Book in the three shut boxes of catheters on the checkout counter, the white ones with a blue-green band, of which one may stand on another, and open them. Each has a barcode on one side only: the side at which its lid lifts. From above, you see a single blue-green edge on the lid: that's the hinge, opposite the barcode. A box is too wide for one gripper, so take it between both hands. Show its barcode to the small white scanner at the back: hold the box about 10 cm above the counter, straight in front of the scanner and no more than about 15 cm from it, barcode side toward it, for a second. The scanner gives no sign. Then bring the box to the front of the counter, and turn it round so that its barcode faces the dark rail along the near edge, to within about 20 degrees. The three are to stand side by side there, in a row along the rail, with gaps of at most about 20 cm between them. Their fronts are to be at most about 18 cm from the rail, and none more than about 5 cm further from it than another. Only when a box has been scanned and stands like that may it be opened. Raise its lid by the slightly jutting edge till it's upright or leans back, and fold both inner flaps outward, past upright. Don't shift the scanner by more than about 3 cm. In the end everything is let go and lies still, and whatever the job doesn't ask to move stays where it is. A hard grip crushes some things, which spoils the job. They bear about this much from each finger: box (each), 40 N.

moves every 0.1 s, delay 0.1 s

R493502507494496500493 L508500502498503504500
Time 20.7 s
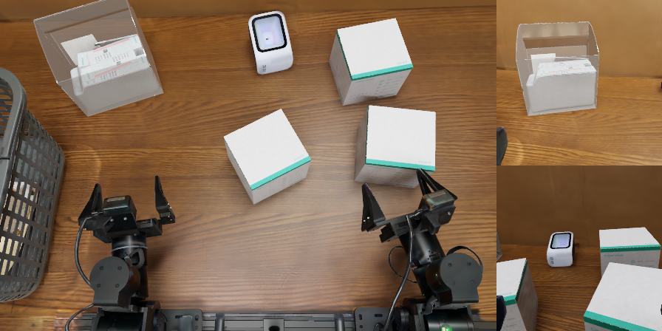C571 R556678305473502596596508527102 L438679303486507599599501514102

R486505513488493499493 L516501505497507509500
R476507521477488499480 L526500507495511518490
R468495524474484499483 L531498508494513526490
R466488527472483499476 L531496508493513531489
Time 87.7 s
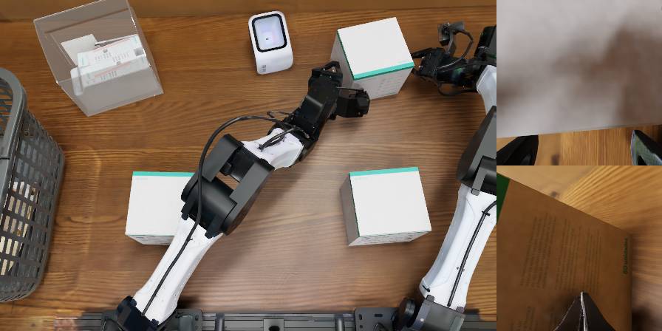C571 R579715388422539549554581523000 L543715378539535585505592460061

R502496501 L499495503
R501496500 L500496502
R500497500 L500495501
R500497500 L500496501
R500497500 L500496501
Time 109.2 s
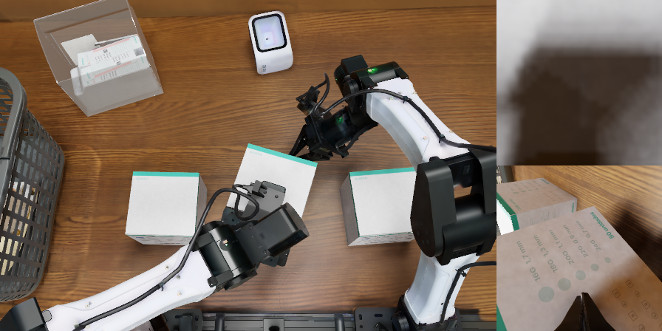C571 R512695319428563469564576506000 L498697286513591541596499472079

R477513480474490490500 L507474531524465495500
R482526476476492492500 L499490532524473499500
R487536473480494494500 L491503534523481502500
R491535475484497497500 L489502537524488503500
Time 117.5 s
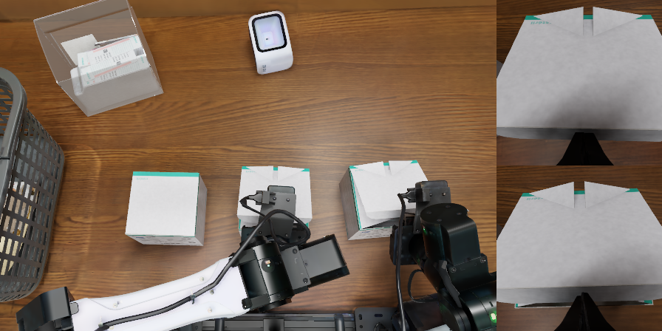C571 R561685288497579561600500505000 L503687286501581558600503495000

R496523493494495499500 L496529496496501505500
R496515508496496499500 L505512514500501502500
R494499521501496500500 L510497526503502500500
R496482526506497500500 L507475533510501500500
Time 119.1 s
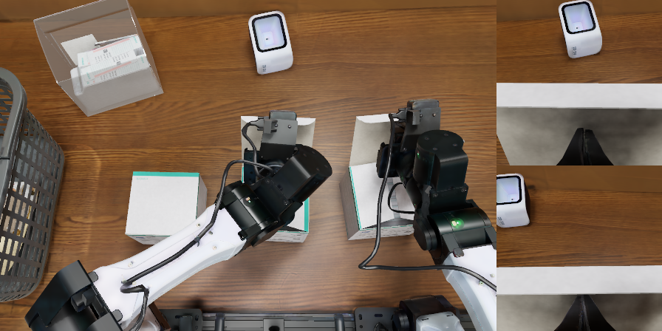C571 R558676328496553584600498506000 L504678325501554584600503496000

R503500476498500500500 L507492483499502498500
R504503450494500500500 L506496457494501497500
R503507435491500500500 L507496440492500495500
R503512431490500500514 L506501433487498493514
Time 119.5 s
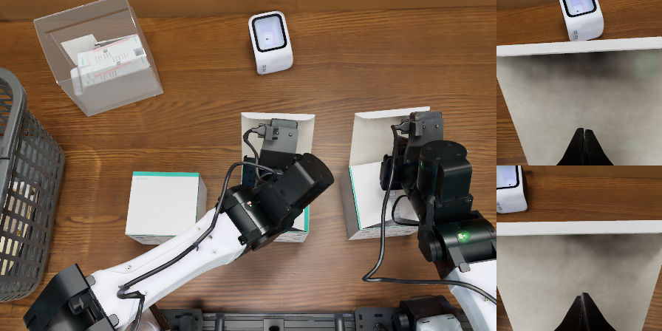C571 R560678319497560580600498506000 L503680317500561579599509493000

R502514432490500500509 L506505434483495491509
R502520434490500500514 L509508436481493489514
R503523437491500500508 L515509437480493486508
R503530453491501500507 L516519451483493486507
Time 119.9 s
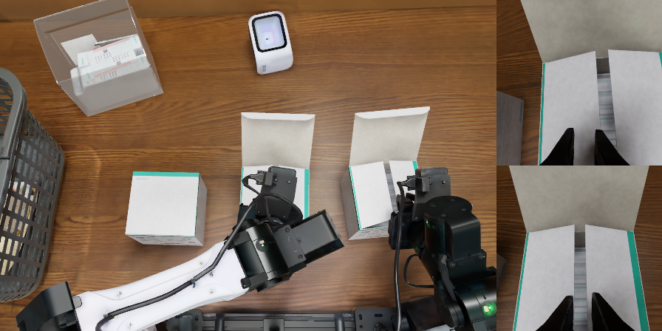C571 R561683293496571571600498507016 L500686294495577564599513491015

R503536468491502500500 L515527463485494487500
R503536483494503500500 L510531477491495491500
R502532491497502500500 L506532485494497495500
R502520496 L505520492497498497500
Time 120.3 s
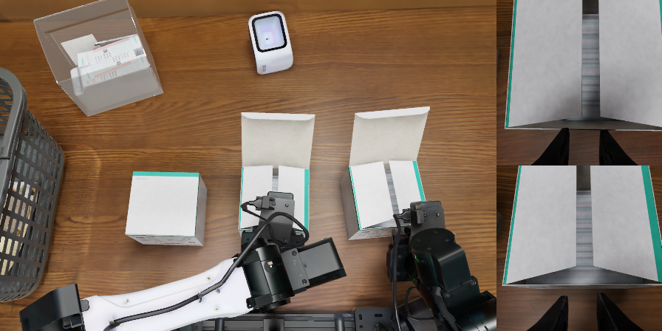C571 R561694283496577564600499507020 L503694283501585553600503495019

R501510499 L504511494
R499502500 L505506496
L505505497
L505505497
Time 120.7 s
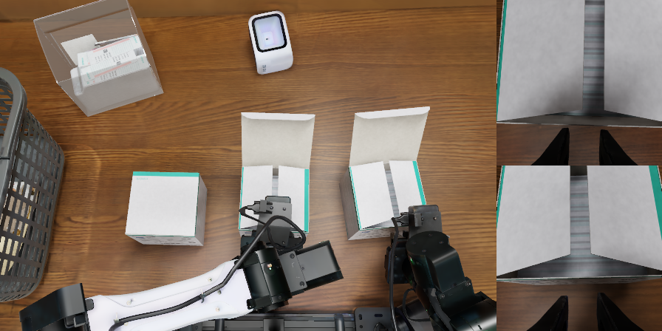C571 R562697282497578563600500505020 L502696282501586551600501496019

L505505497
L504505497
L502503498
hold
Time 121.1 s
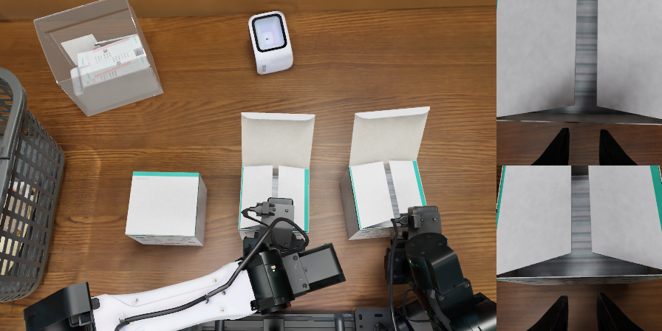C571 R562698282497577563600499506020 L504698282501586551600501496019

hold
hold
R498501506503497500500 L499496506506502501500
R497503511505495500500 L497491512511504502500
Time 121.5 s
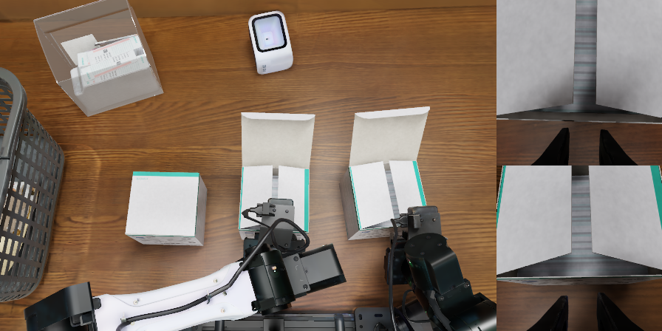C571 R561698283496577564600499506020 L504698282502586551600500496019

R500503511506496498500 L496489515514503502500
R503501509507498497500 L495487516515502502500
R501496508510498498500 L495481517517501501500
R500492508512499498500 L495477518520500501500
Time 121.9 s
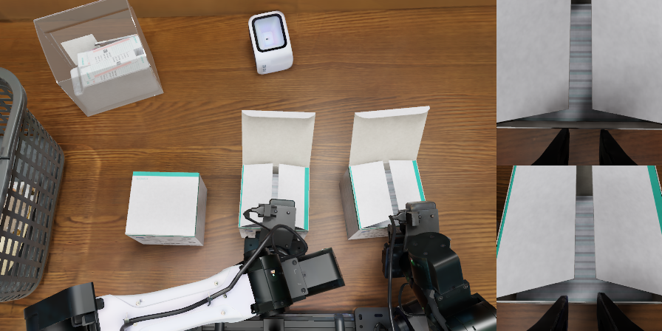C571 R561698287495570571600499508020 L504698284502581559600501494019

R500493510513499499500 L495478519521500501500
R501496512513499499500 L496480519520500501500
R500500512509499499505 L495484519515500501505
R499502511504498499505 L494486520511499501505
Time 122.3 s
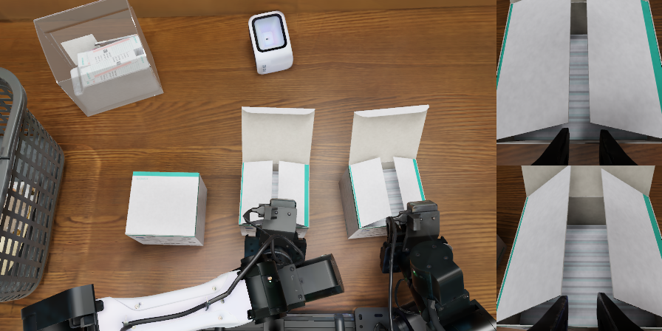C571 R560695291493558581600499509021 L505696288504571571600501493020

R498491512501498500520 L501481517504500498521
R497482511499497500519 L506476516499501495519
R494481508493495500533 L509476514494501495533
R493475508493494500525 L512477511491501496525
